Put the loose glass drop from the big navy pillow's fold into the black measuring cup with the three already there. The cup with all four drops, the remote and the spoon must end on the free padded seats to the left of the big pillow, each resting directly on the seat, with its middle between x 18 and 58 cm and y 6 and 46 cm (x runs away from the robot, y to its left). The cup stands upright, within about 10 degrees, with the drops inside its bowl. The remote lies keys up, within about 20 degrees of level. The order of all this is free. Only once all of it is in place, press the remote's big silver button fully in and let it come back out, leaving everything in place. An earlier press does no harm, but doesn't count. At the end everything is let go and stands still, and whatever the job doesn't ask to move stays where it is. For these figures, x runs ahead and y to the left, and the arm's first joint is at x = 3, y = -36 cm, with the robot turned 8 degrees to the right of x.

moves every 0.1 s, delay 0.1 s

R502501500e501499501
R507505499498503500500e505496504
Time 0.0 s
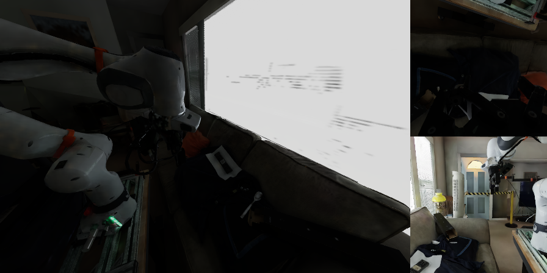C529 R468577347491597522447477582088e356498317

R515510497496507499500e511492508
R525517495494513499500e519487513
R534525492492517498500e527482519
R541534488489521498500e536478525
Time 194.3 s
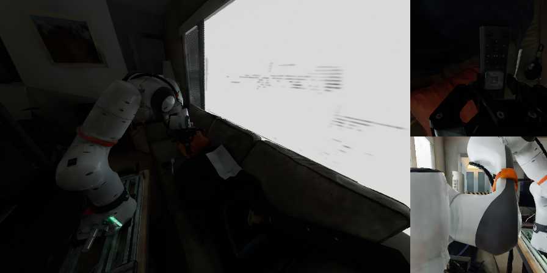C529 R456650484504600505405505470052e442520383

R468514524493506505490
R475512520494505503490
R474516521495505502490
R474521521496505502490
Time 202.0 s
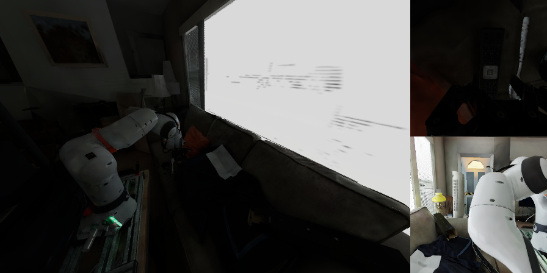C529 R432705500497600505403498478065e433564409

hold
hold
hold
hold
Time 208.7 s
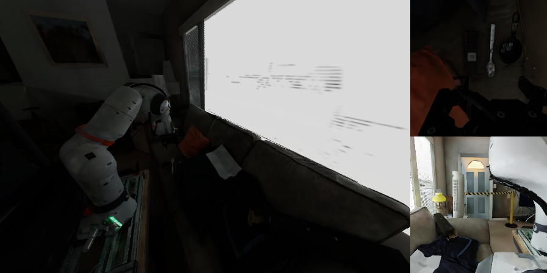C529 R418667495502600505402503478088e427528401

R500498498
hold
R500502501
R500502502
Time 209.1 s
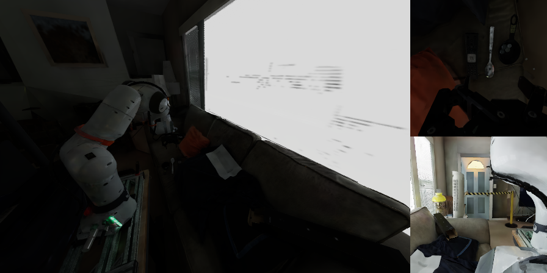C529 R418666494502600504402503478088e426527400

R500502502
R500502503
R500502503
R500502503
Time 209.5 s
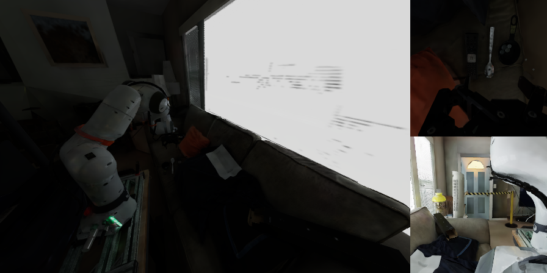C529 R418666494502600504403503477088e426527400

R500502503
R500502503
R500502503
R500502503
R500502503
R500502502
R500502502
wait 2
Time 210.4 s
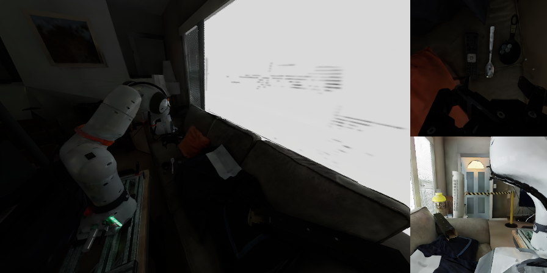C529 R418667494502600504403503478088e427528400

hold
hold
hold
hold
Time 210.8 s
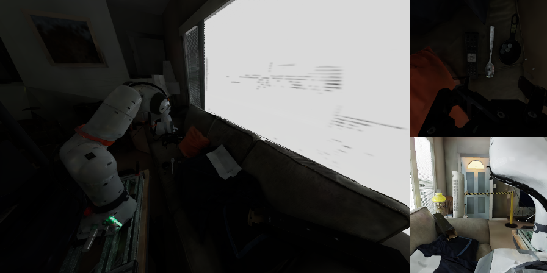C529 R418667494502600505403503478088e427528401

done
